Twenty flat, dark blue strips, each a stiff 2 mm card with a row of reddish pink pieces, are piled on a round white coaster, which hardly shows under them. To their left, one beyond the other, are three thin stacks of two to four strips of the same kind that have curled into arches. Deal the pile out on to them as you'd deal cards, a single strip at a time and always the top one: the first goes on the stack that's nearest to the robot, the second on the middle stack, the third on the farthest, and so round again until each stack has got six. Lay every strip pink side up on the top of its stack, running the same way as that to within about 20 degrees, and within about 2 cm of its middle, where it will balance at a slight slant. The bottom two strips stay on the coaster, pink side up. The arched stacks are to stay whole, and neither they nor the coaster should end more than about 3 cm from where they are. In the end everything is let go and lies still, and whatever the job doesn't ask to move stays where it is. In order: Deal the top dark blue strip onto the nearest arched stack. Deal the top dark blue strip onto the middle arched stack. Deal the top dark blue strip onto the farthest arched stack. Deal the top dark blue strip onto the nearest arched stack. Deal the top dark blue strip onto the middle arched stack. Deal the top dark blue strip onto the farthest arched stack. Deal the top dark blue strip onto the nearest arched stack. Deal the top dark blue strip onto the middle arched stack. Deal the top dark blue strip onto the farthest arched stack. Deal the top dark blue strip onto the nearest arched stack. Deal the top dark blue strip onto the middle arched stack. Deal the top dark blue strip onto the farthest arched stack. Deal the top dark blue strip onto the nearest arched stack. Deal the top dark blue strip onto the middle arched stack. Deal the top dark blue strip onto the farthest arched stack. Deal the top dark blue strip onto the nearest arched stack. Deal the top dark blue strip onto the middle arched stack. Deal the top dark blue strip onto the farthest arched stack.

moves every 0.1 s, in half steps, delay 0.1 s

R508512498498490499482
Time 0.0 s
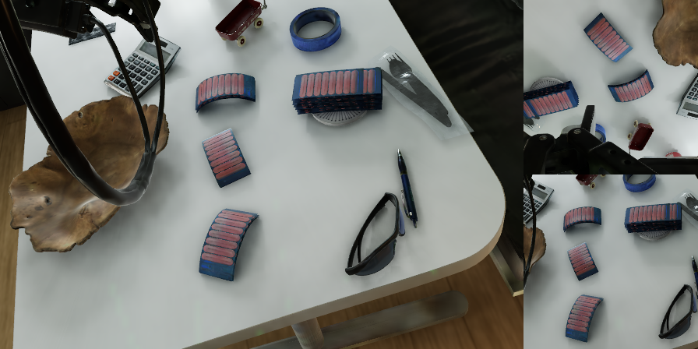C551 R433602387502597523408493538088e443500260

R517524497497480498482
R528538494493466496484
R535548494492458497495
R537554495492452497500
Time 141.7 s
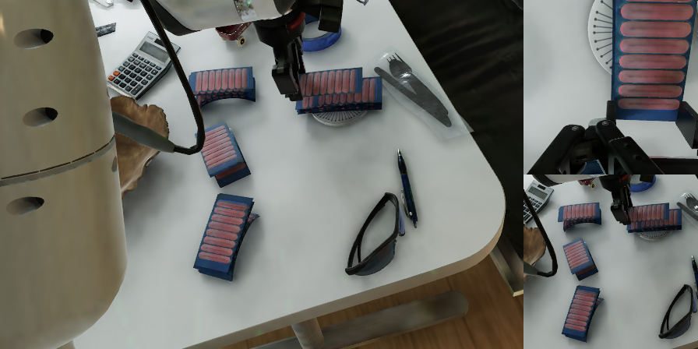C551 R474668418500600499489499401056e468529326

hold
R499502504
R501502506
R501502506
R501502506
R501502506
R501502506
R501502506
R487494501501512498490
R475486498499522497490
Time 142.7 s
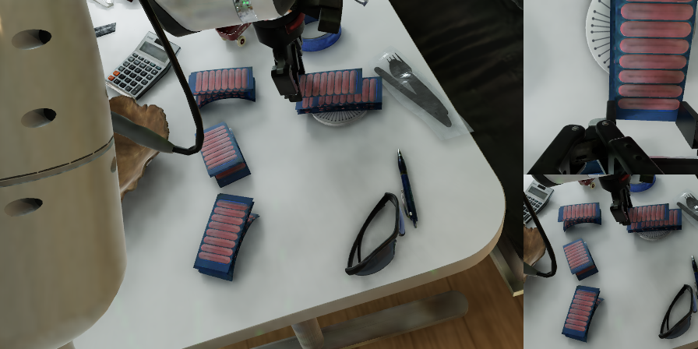C551 R474668418500600499488499401056e468529326

R457478493498536496490
R441474488496546492490
R434474481494552491490
R434478473492554490490
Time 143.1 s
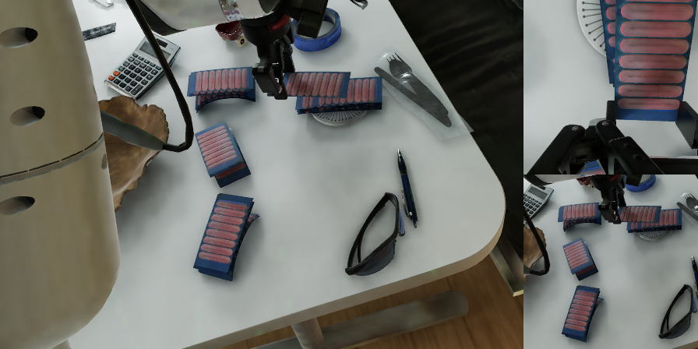C551 R467666419500600500473500404056e465528326

R436484470490556489490
R439488469490556489490
R440492470490556489490
R442494472490558489490
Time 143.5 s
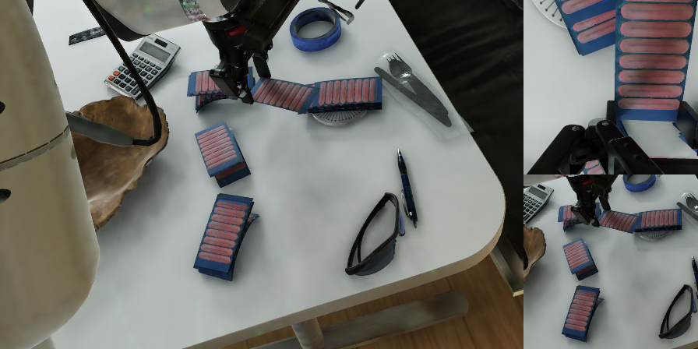C551 R456664417502600497449498414056e458526325

R442494472490558489490
R443496474492558490490
R442500476492556490490
R443504477490556489490
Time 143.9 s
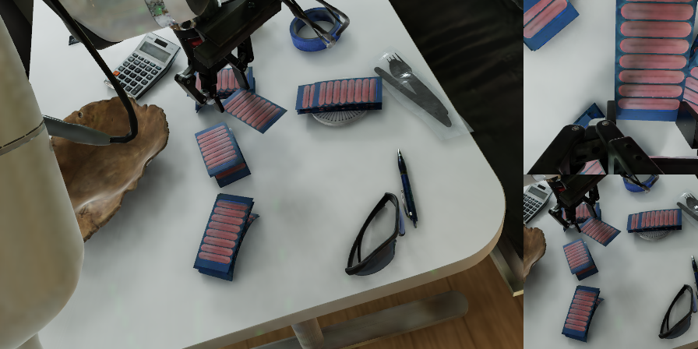C551 R445665414503600493427497431056e452526325

R450514477490554489490
R459520483492550490490
R472524489492542490490
R487532491494532491490
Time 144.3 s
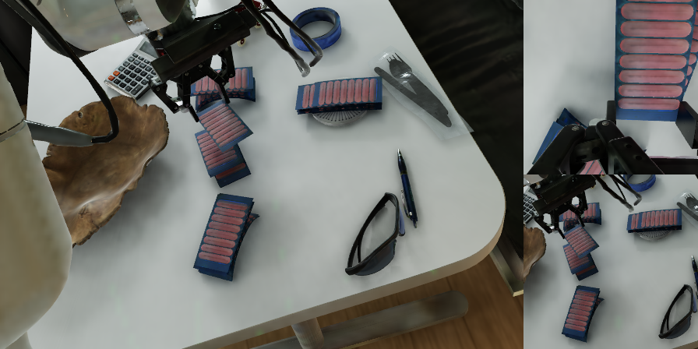C551 R436666411503599489413498451056e447526326

R498534496494522491490
R503534499496516492490
R502532504497512493490
R500530507499510494490
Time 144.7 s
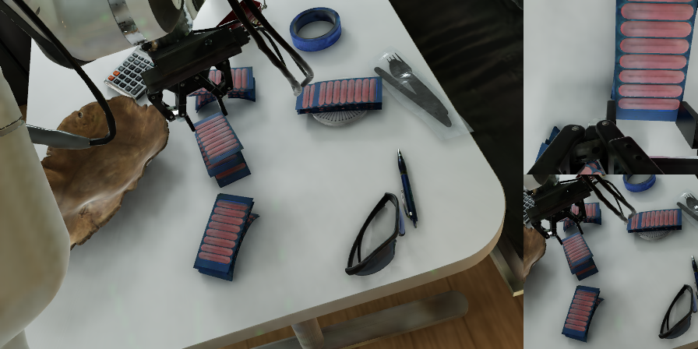C551 R435669408504599487408498460056e446528327

R499528509499510494490
R500526512499510494490
R500520512499508494490
R501516513501506496490
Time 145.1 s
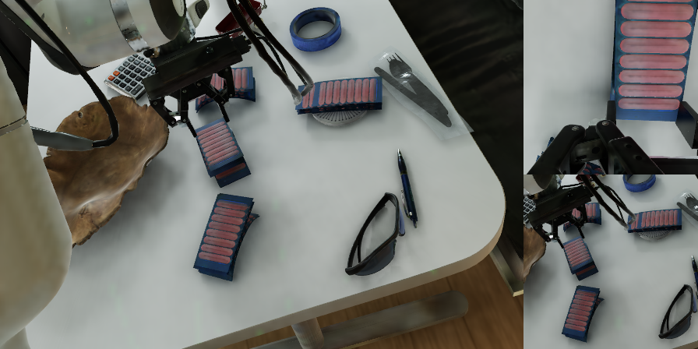C551 R435672408504599486407498463056e445529328

R501514513501504496490
R501512513501504496490
R501512513501504496490
R501512513501504496490
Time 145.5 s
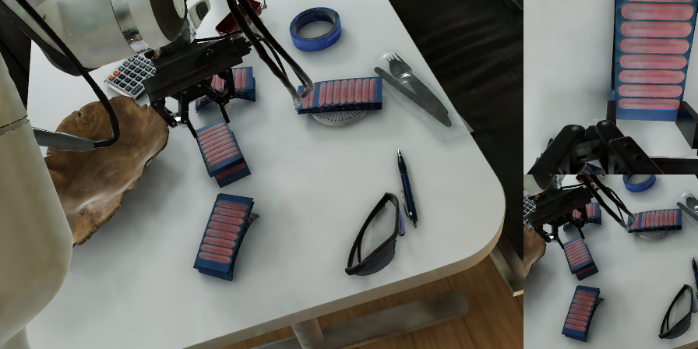C551 R435673408503599486407498463056e445530328

R501510510501504496514
R500508507501502496512
R499504504499502497512
hold
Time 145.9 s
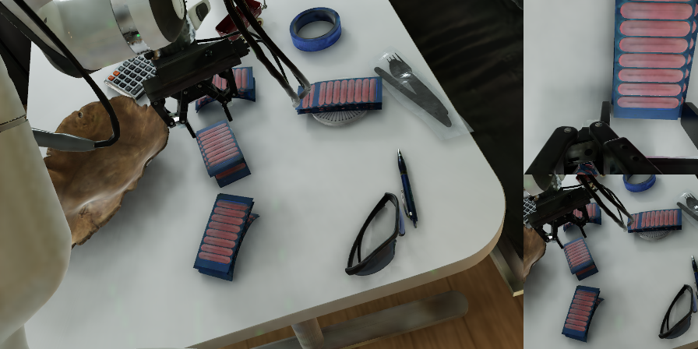C551 R435674409505599486406500465066e444531329

R504498501
R506498499
R505498496
R503498495
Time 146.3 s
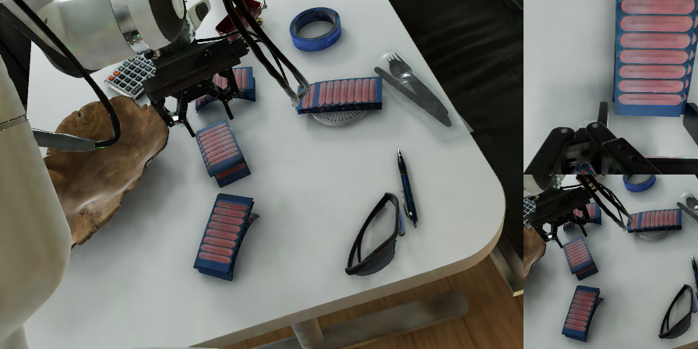C551 R435674410505599486406500466068e444531330

R501498496
R501498496
R501498496
R501498496
R501498498
hold
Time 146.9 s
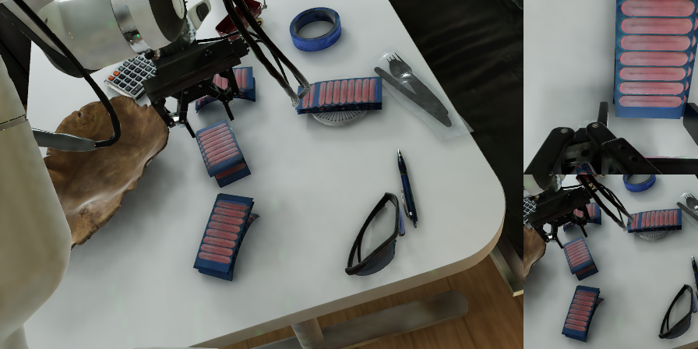C551 R435674409505599486406500465068e444531330

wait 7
R500482500500498500500
R501466503500496500500
R524448506502482504500
R548436510504470505500
R577448507503460507500
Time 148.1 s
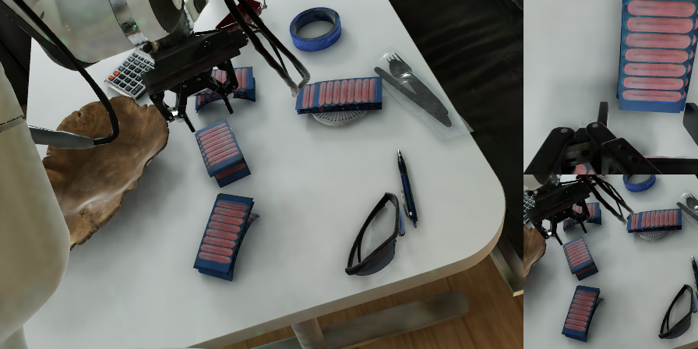C551 R436670411506599486408500461068e445530328

R594466499503458507500
R580486491501462506500
R577498488503462507500
R574502489503460507500
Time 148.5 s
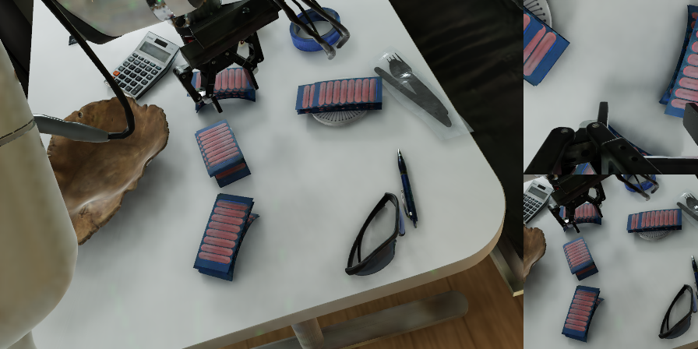C551 R450664413506599488416499446068e451527326

R562502493506462506500
R570500496507462507500
R573500498507460507500
R566498498507462507500
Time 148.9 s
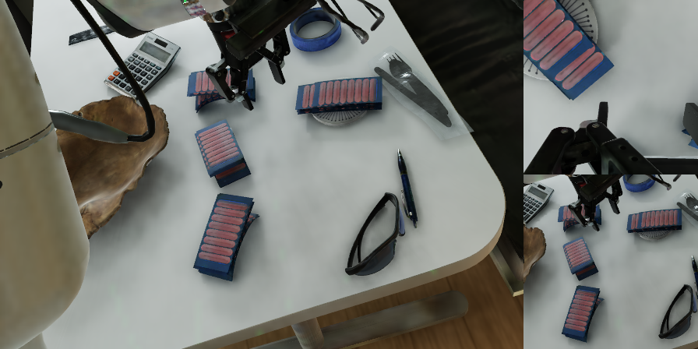C551 R462665413506599489427497432068e456526326

R570498498508462505500
R575500499508460505500
R565502500508464505500
R569502500507462507500
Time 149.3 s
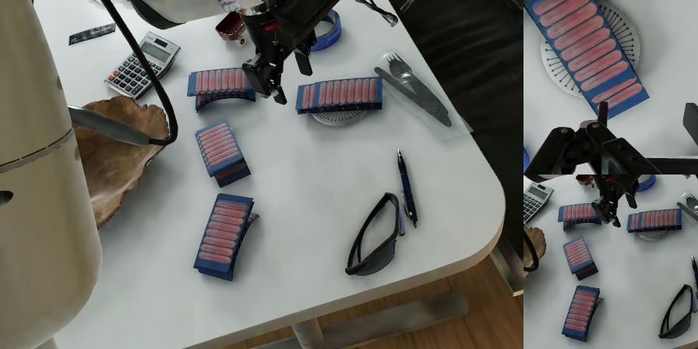C551 R475664413505600492440497420068e462526325

R574504503507458507500
R564504504508462505500
R571508508508462505500
R575510513508460505500
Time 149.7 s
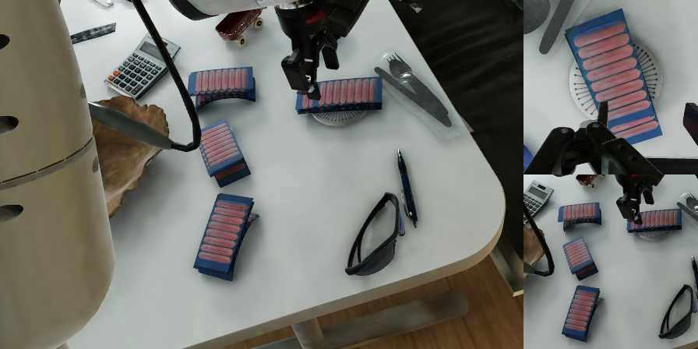C551 R487664413504600494456496410068e468526323

R567512515508462505500
R564524518508464505500
R555534522508468505500
R545540522508470505500
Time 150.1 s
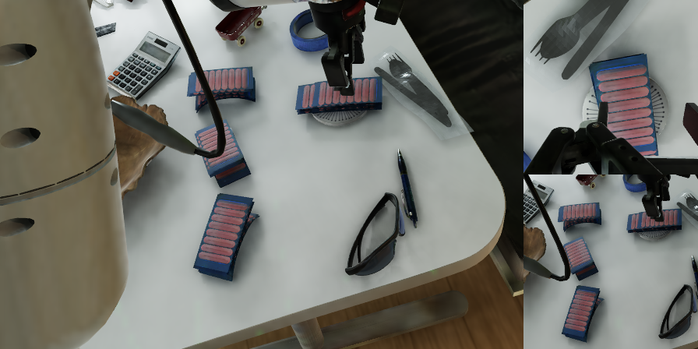C551 R498663412503600496472497404068e474527322

R538540522507474504500
R525532521507480504500
R515532522507486504500
R506534520506488502500
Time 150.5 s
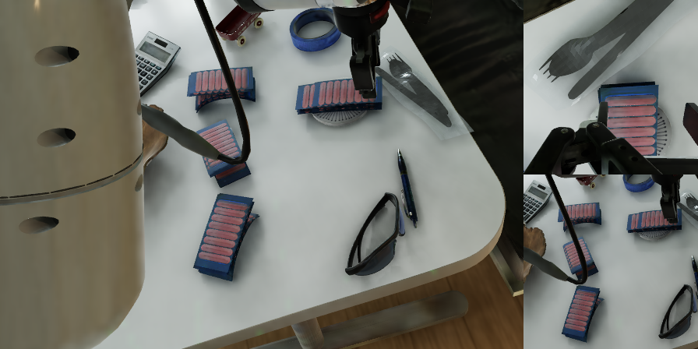C551 R504667412501600497482497402068e478530323

R503534521506490502500
R501536520506492502500
R502536518506492502500
R503536517506494502500
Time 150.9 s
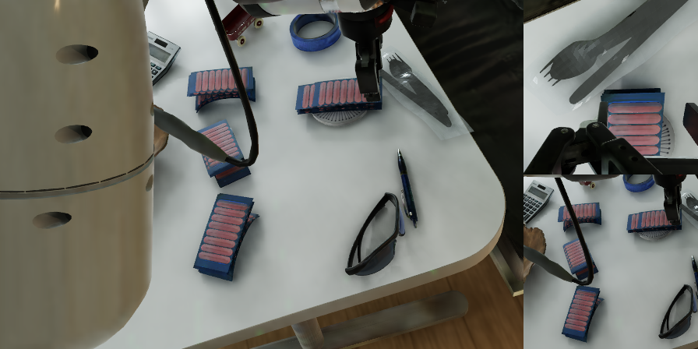C551 R505670413501600497485497401068e479532324

R505534515506494502500
R505528515506494502500
R503520517506494502500
R502516516506496502500
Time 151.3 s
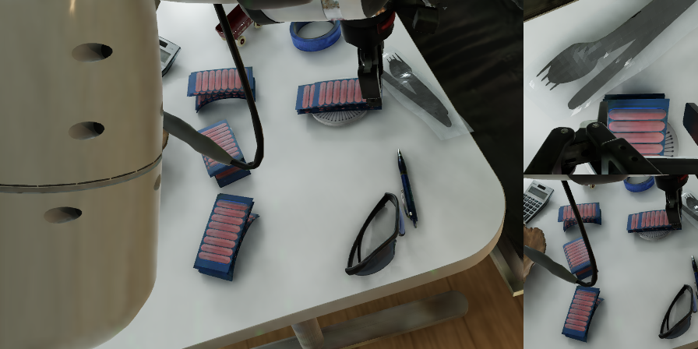C551 R505672413500600497486497401068e480534325

R502514516506496502500
R500514514506496502500
R500514514506496502500
R500514512
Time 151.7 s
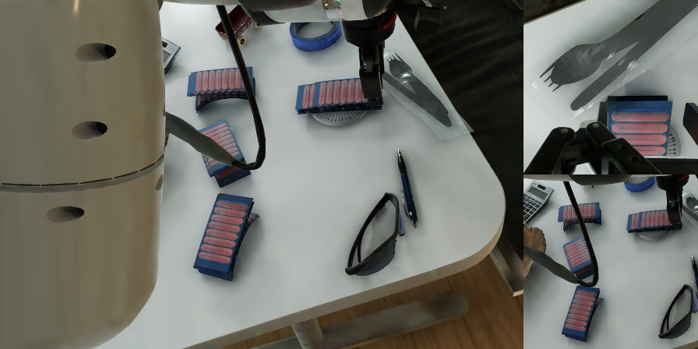C551 R505673414500600498487498401068e480534325

R499510509
R499506504
hold
hold
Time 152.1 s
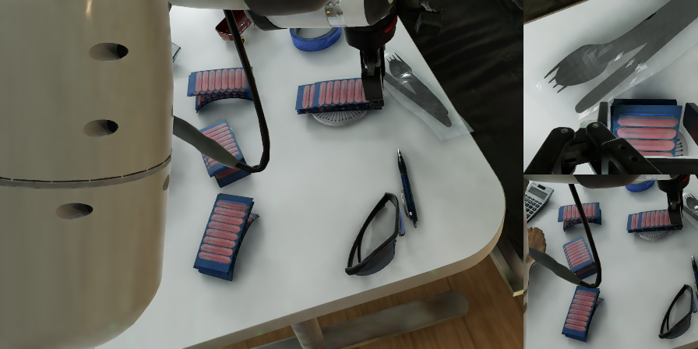C551 R506675415500600500488500401068e481535326

R497496501
R497496498
R497498498
R497498498
R498498496
R498498496
R498498496
R498498496
R499498497498500499495
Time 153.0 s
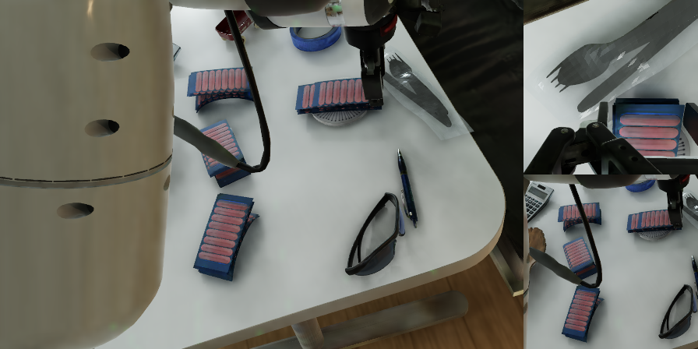C551 R505674415500600500488500401068e481536326

R499498497498500499495
R499498497498500499478
R498498496498500499482
R499498497498500499485
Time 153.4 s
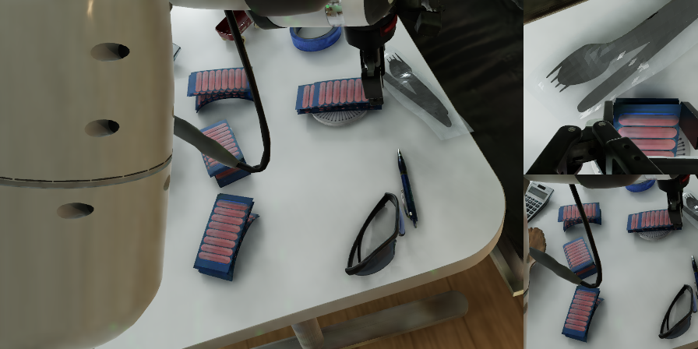C551 R505674415500600500488500401058e481536326

R499498497498500499489
R499490497498500499489
R499484497498500499489
R499472497
R501464496
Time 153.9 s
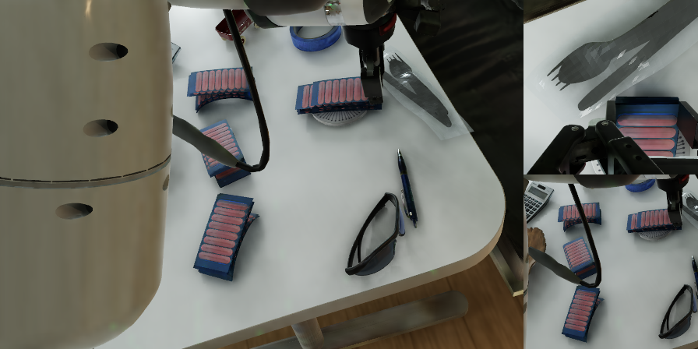C551 R505674415500600500488500401056e481535326

R501466496
R499472494
R497482493
R496490492
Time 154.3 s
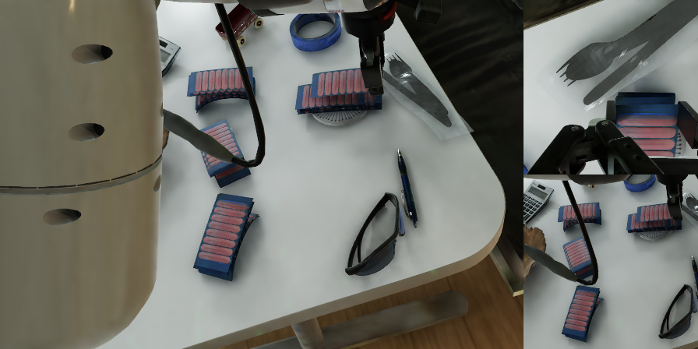C551 R506669416501600500488500401056e480533325

R494496491
R494498491
R496498492
R497496493
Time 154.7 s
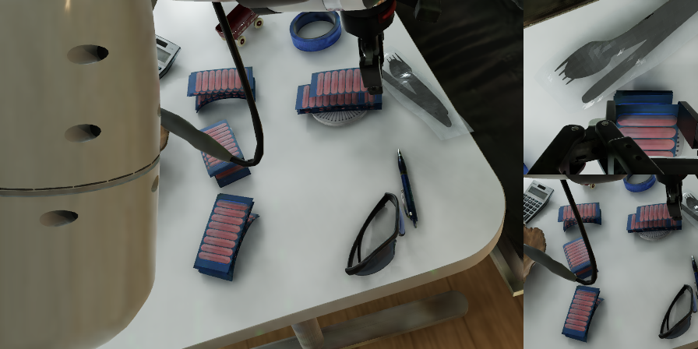C551 R506669415500600500488500401056e480533325

R499496497
hold
hold
hold
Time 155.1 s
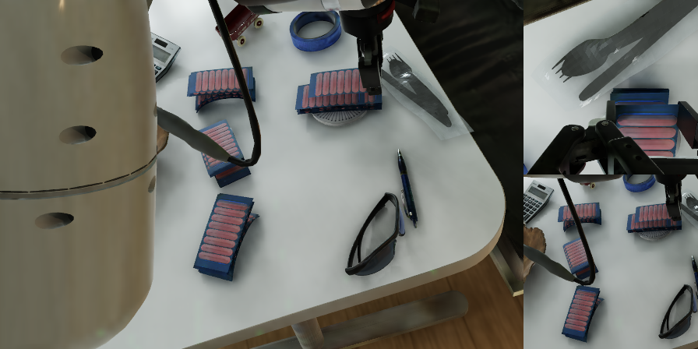C551 R505668415500600500488500401056e480532324

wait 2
R487494506
R475486510501498503490
R449478519501496506490
R430472526501494506490
R430472526499494504490
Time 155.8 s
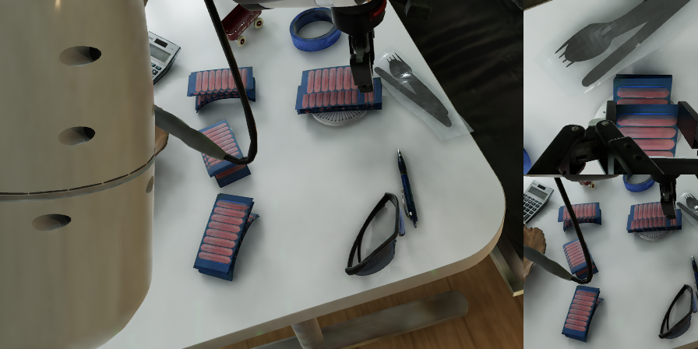C551 R501667416498600500489500401056e479531324

R424478529499494504490
R421486532499494504490
R419494536501496506490
R417498539501496506490
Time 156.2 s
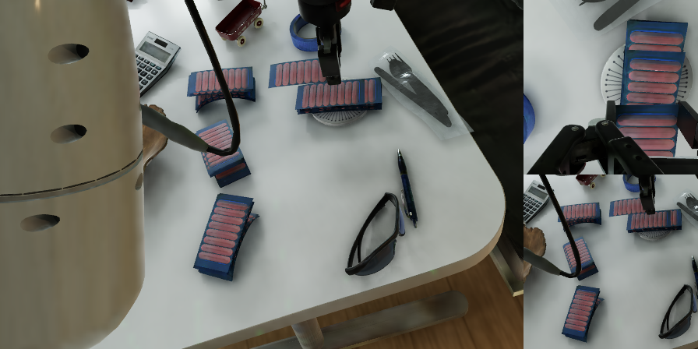C551 R488663420495600500494500400056e476530324

R418500542500498507490
R418502544498498506490
R418506549498498506490
R417510553500498507490
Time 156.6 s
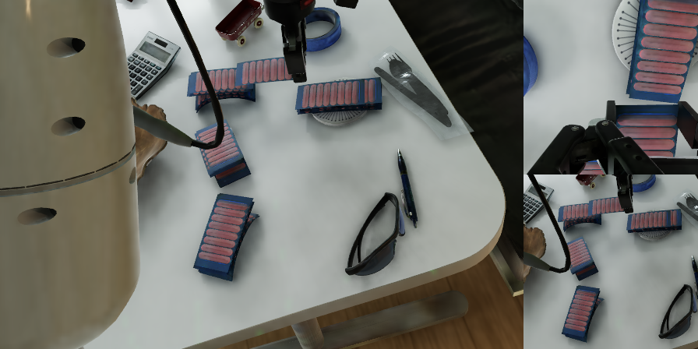C551 R474662423491600500498499400056e472530325

R416516555500498507490
R422526554500498507490
R430532552
R440536547499500504490
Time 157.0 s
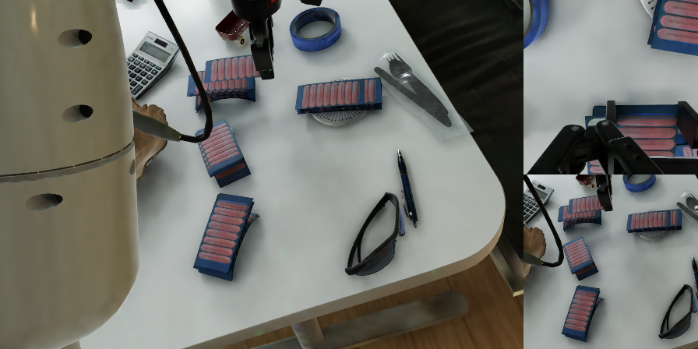C551 R461662428488599499502499400056e469532328

R453536543
R469530537501502503490
R481532533
R490534529
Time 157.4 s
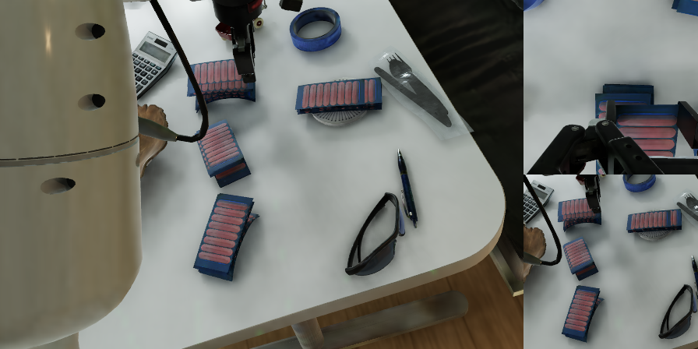C551 R453665430486599499504499400056e468536331

R494536527
R494536527
R494536527
R494534527502504501490
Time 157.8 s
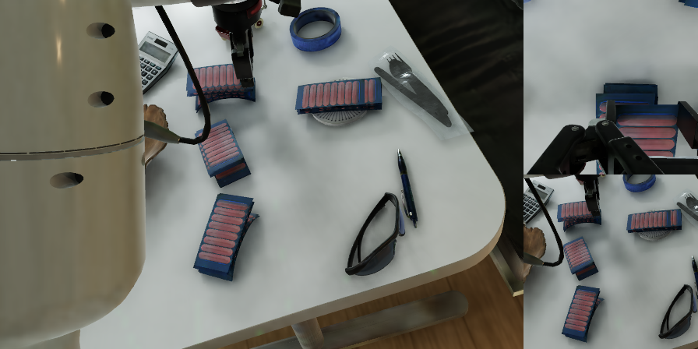C551 R452668430485599498504498400056e468538332

R496534528
R497528529
R499524531
R500520529
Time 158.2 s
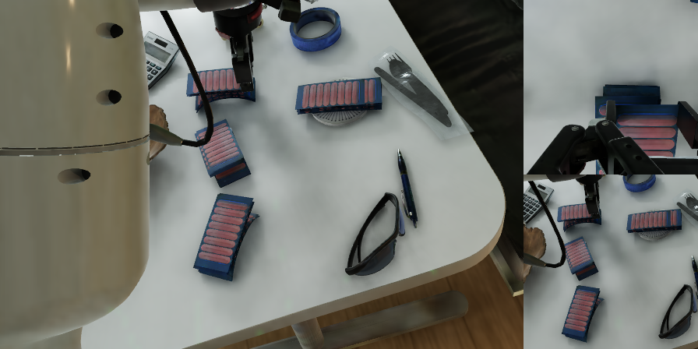C551 R451670430484599497504498400056e468539333

R500518529
R500518526
R500518526
R500516522504504498514
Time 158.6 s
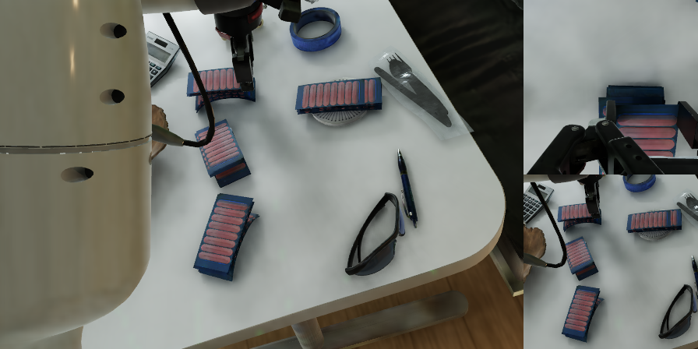C551 R451671432484599498504498400056e468540334

R502514516504502498514
R503508509502502497514
R507502504501500496505
R509498501
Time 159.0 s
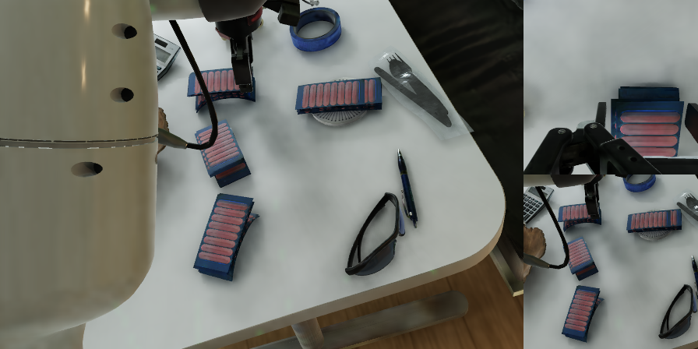C551 R450673434483599499502500400070e468543335

R508496498
R505498496
R503498495
R502498494
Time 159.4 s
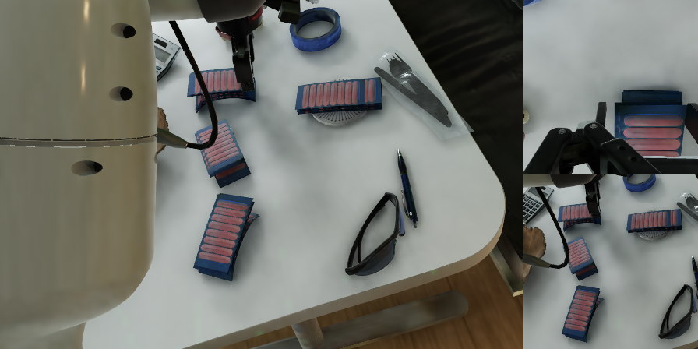C551 R451673435485599500502500400070e467543336

R502498494
R501496496
R501496496
R501496496
R501496496
R501496496
R501496496
R504482493
R507468493
R529456478498506496500
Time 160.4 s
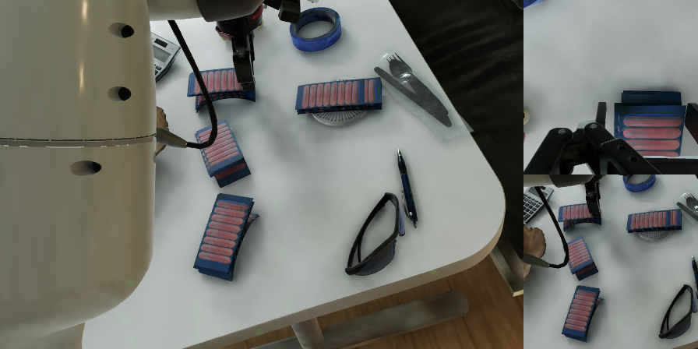C551 R451672435486599500503500400070e467542335

R549450462498510492500
R550460456498510492500
R559474443498510492500
R564488435499510490500
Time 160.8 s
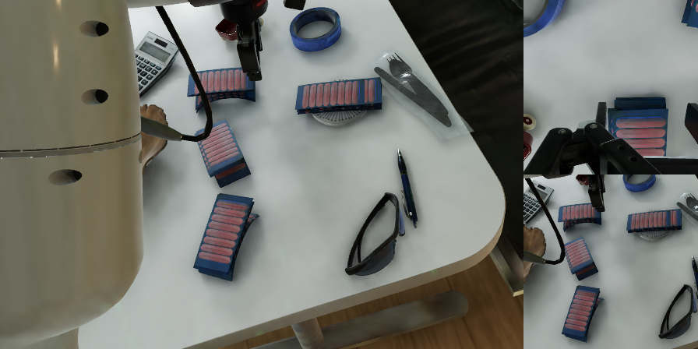C551 R457666433489599500499499400070e467537332

R569498431499512490500
R565512437502512489500
R555520445504510491500
R541526455503510492500
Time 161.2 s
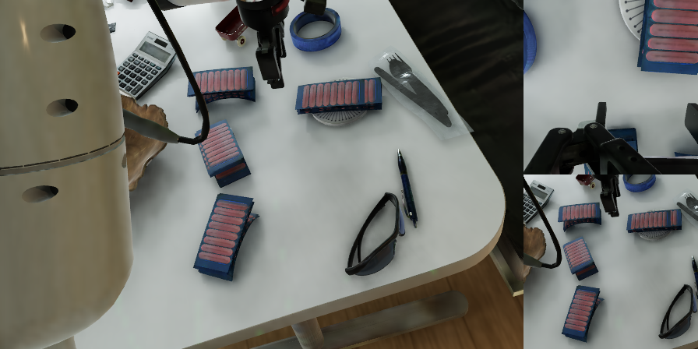C551 R468666424495600498493498400070e468532328

R530524465504508493500
R518518476503506495500
R508518484
R501518491
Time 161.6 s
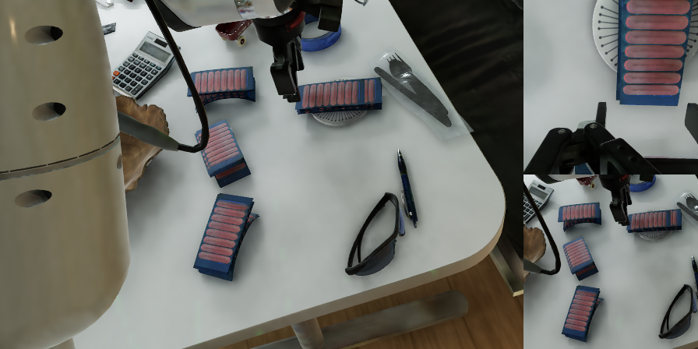C551 R473669419499600498488498401070e468531328

R498520496
R498522499
R497526501
R499530502
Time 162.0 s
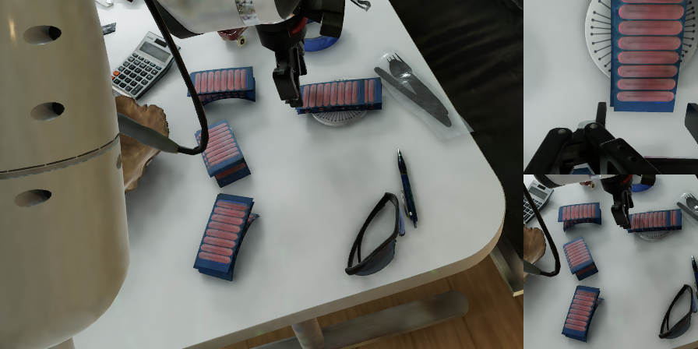C551 R474671418500600498488498401070e468531328

R498532503
R497528505
R496522507
R496518507
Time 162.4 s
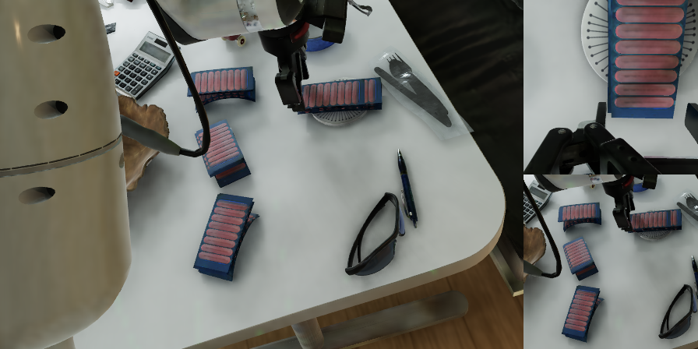C551 R474673417500600498488498401070e469532328

R495514508
R494514506
R496510502
R499506502
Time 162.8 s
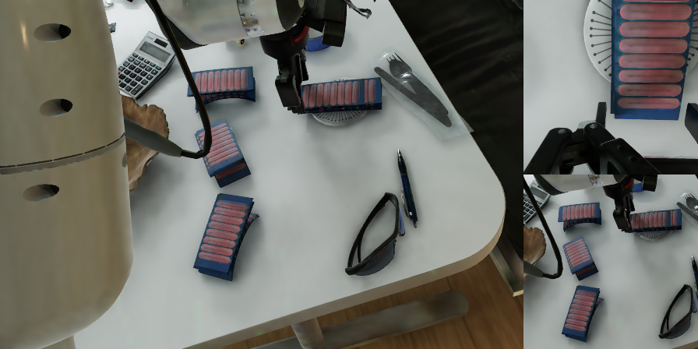C551 R474674418500600499488499401070e469533329

hold
hold
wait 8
R500496500500502500493
R500496500500502500493
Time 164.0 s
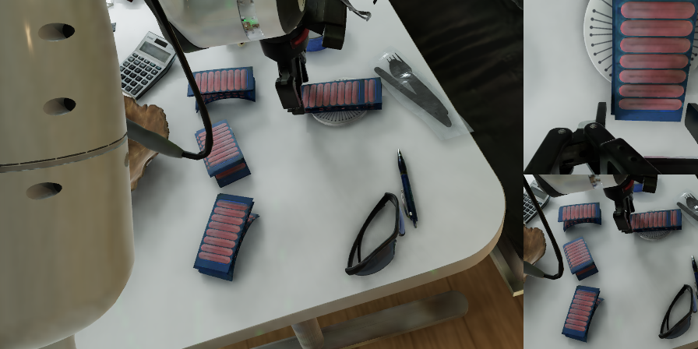C551 R474675418500600500488500401070e469533329

R500496500500500500477
R500496500500500500482
R500496500500500500485
R498498499500500500489
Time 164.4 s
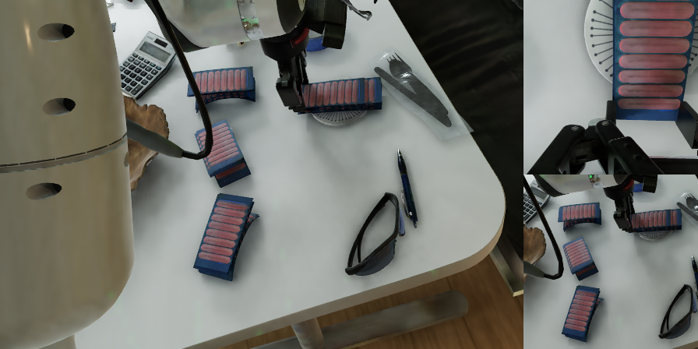C551 R474675418500600500488500401056e469533329

R498492499500500500489
R498484499500500500489
R499474497
R498464496
R496466492
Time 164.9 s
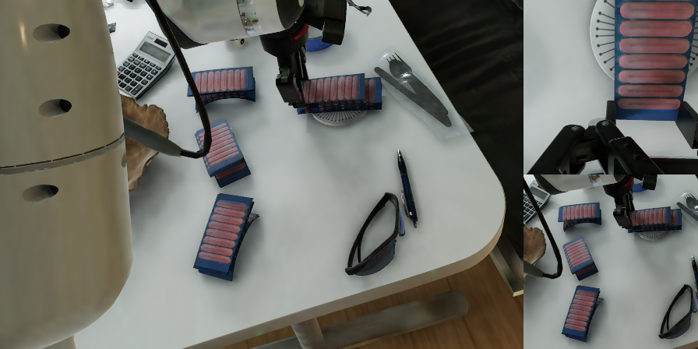C551 R474673420500600501488501401056e469532328

R494472487
R493482486
R492492483
R490498482
